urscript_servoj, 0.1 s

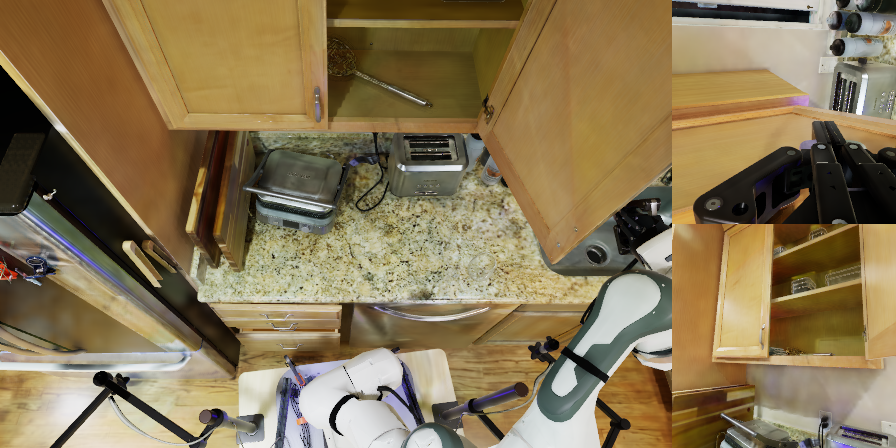R joints 19 -51 -64 -90 0 114 -143, 227 -546 708, 90 -7 -43, -43 2 -90, 0. Camera -130 57 1438, 46 -6 -88, -13 -99 0
servoj([0.3317, -0.8985, -1.1116, -1.5690, 0.0084, 1.9940, -2.4936])
rq_move(254)

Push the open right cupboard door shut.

servoj([0.1928, -0.9450, -1.0007, -1.7350, 0.0214, 2.0435, -2.4562])
